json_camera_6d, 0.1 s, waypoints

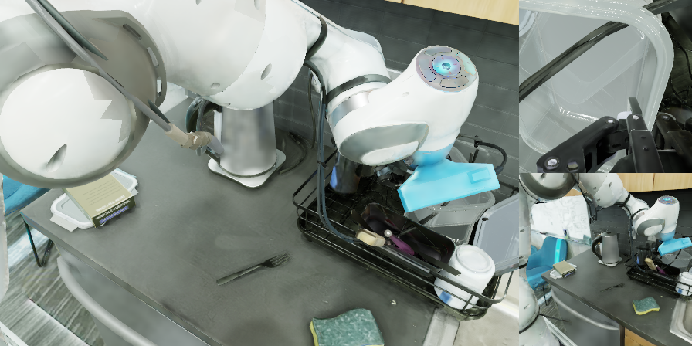R 279 20 778, 19 42 89, -96 25 9, 9. Camera 695, 0 -75 -66
{"arm": {"position": [0.279, 0.020, 0.778], "rotation": [0.188, 0.873, -0.449, -0.963, 0.253, 0.088], "gripper": 0.009}}

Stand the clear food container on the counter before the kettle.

{"arm": {"position": [0.227, -0.028, 0.741], "rotation": [0.150, 0.843, -0.517, -0.944, 0.277, 0.177], "gripper": 0.000}}
